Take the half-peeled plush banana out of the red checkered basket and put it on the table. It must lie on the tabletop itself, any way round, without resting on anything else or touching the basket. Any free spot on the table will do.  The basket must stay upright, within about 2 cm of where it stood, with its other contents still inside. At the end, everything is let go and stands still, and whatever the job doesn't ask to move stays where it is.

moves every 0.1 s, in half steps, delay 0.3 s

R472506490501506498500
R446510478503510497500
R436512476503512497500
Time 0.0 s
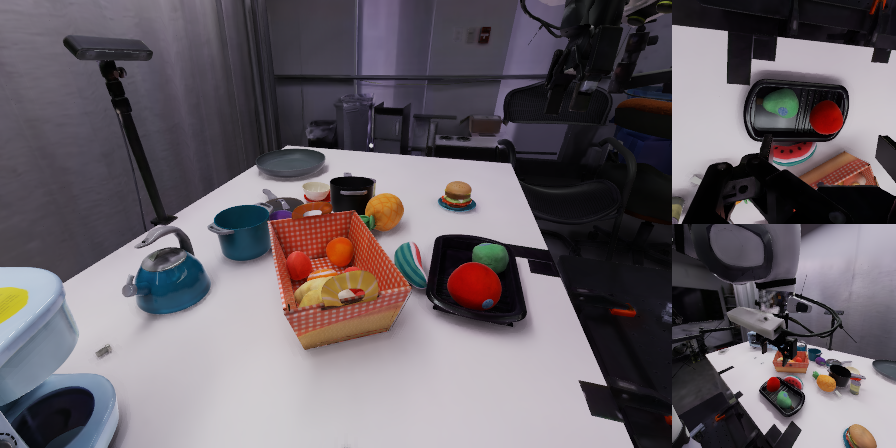C529 R588525387488597479481477405088e685437324

R421516471504514495500
R415518471504516495500
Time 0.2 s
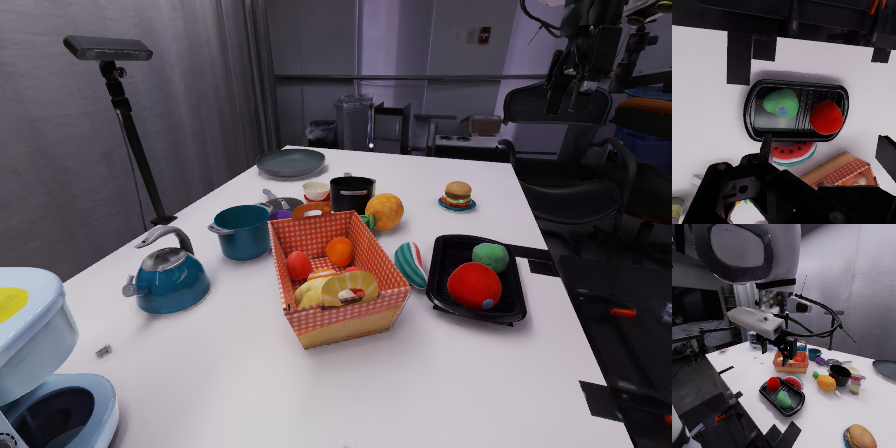C529 R587525387488597479480477405088e685437324

R406518469504518495500
R422512478504516495500
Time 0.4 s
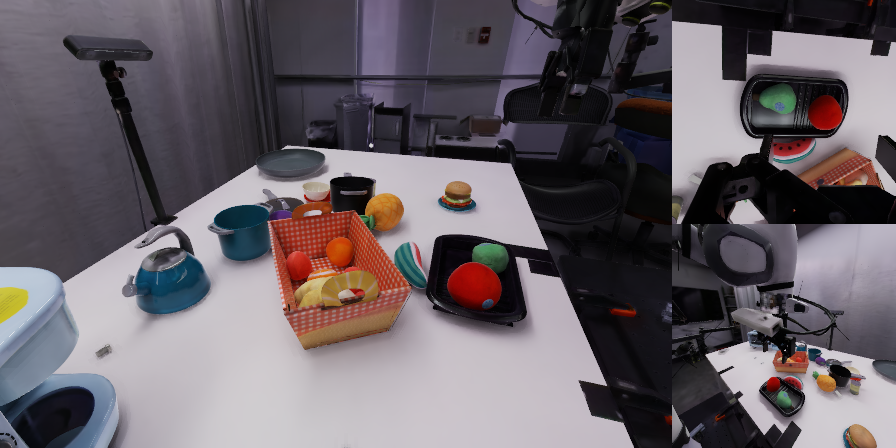C529 R583526385489597480478478405088e683436325

R418512479504516495500
R412510481503518497500
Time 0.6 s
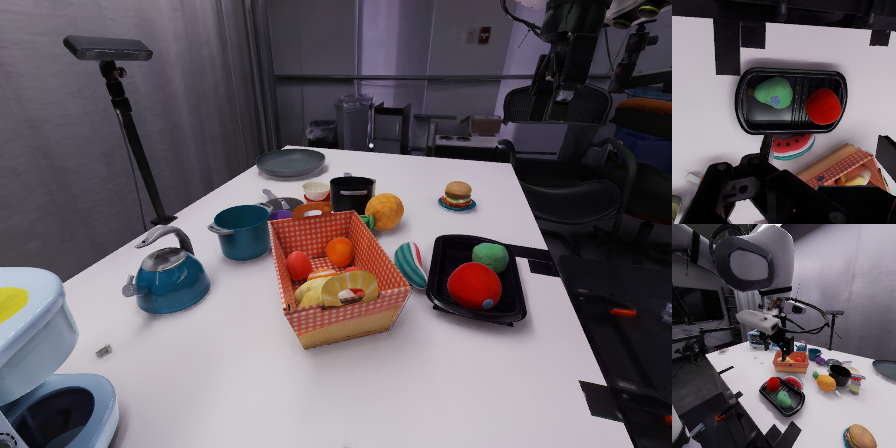C529 R577527382489598482475480405088e680435326

R401512476505520498500
R417508480503516497500
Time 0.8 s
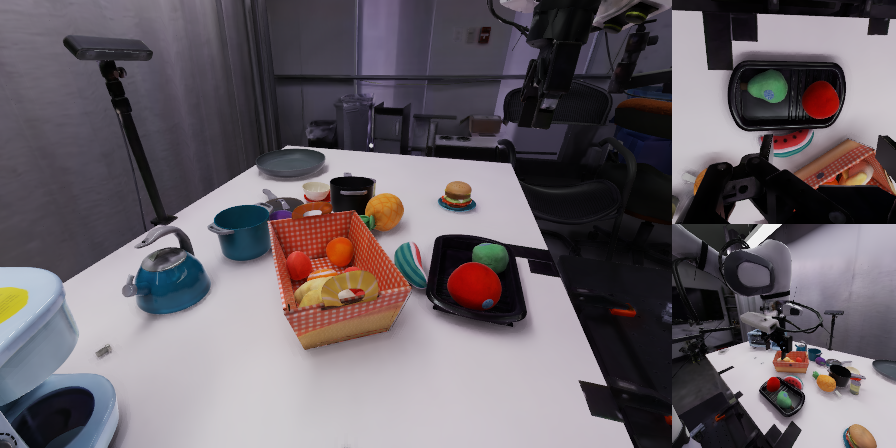C529 R572529379490598483471481406088e676434327

R414512477504516495500
R409512477504518495500
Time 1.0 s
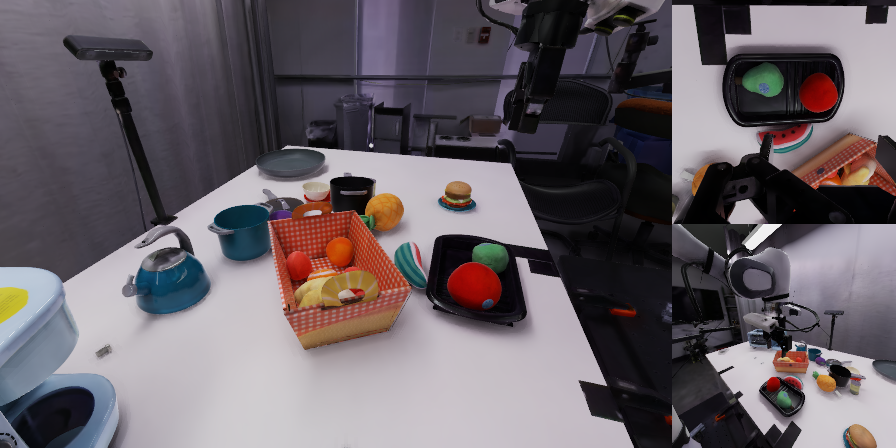C529 R567530378490598485468483407088e672433328

R399514475504520495500
R415512480503516497500
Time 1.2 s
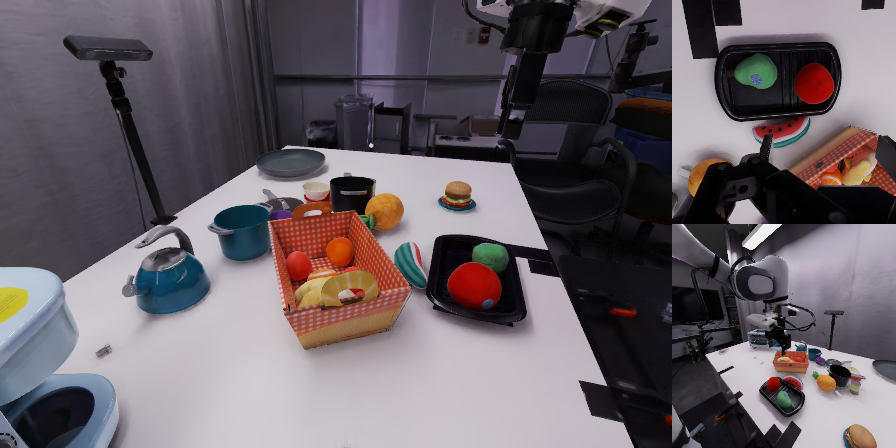C529 R561531375491599486464484408088e668432329

R411516478503516497493
R408516476503518497493
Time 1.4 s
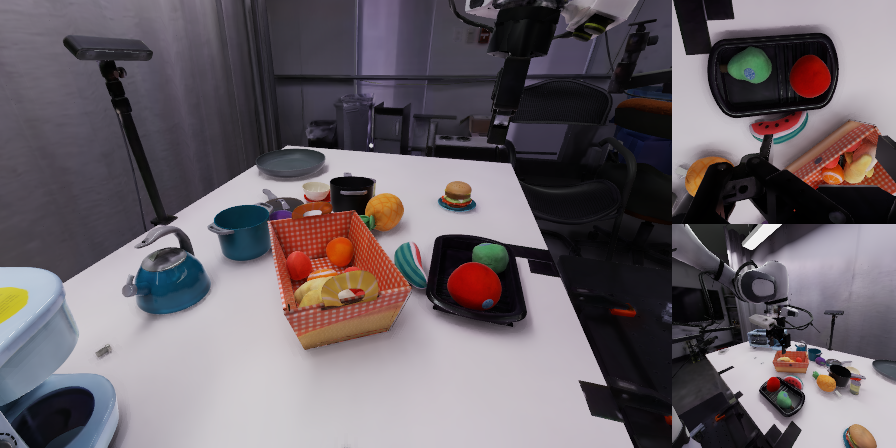C529 R556532373492599488461486409088e664431330

R400518473504520495495
R414514477502516496500
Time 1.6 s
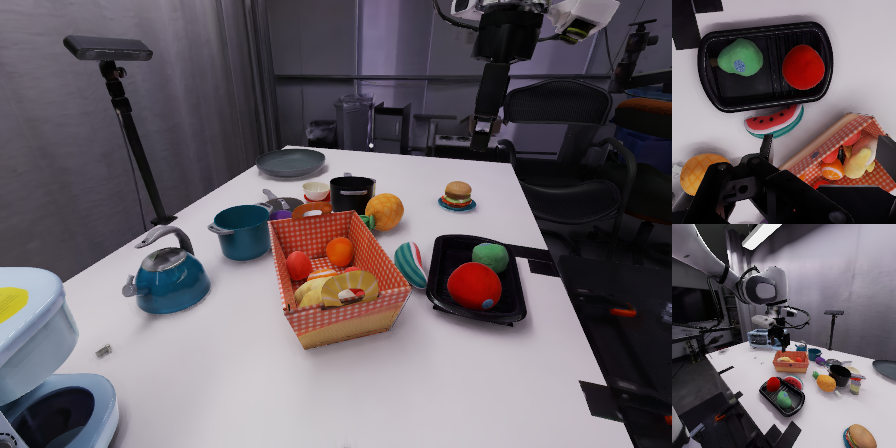C529 R550534371493599490458488410088e659431330

R410518475502516496500
R408522476503518497500
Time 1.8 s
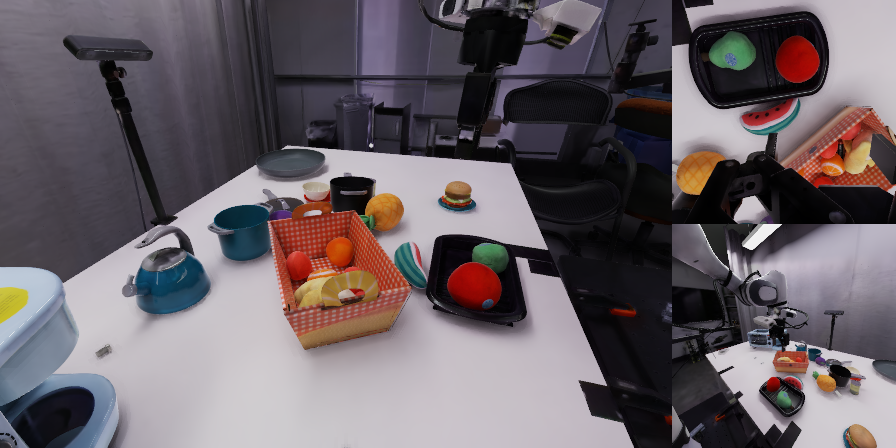C529 R545535369493599491454489412081e654430331

R400524473504520495500
R414520477503516497500
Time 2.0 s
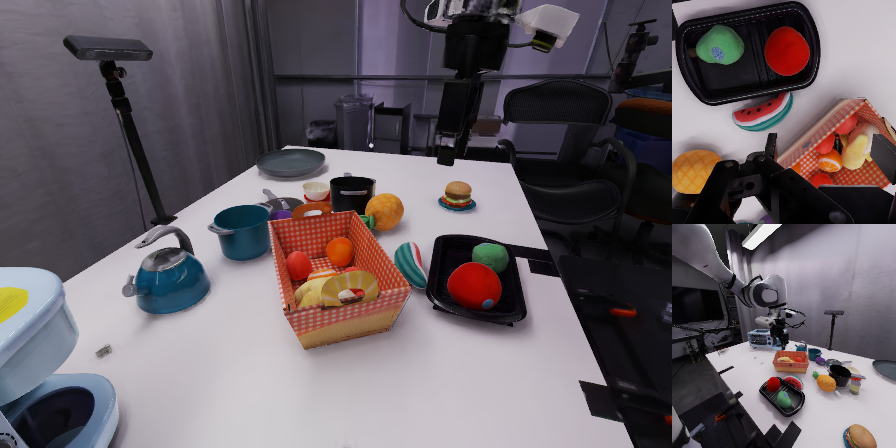C529 R540537367494600492451490413082e649430332

R411522478506516496493
R410526482506518496493
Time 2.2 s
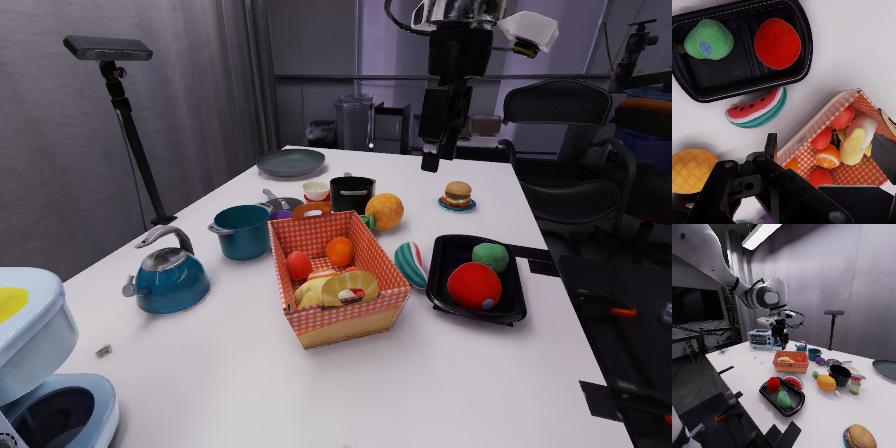C529 R534538365495600493447491415082e644431333

R402528478509518495495
R416524482506514496500
